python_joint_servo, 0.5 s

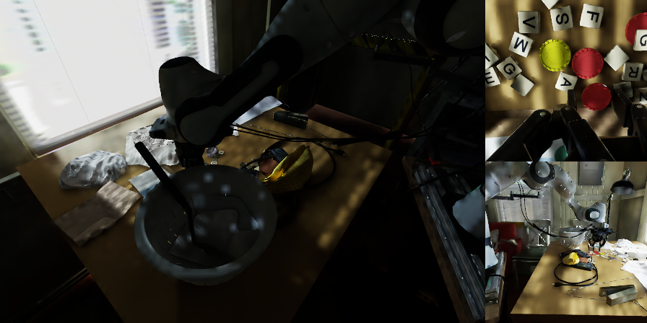R joints 6 57 -6 -76 6 133 -59, 731 22 19, 0 0 -100, -86 52 1, 42. Camera 479 472 530, 18 -73 -65, -97 -25 1
arm.servo_j([0.103, 0.993, -0.104, -1.331, 0.104, 2.320, -1.036])
arm.gripper.move(0.042)

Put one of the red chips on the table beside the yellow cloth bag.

arm.servo_j([0.112, 0.983, -0.109, -1.361, 0.098, 2.338, -1.033])
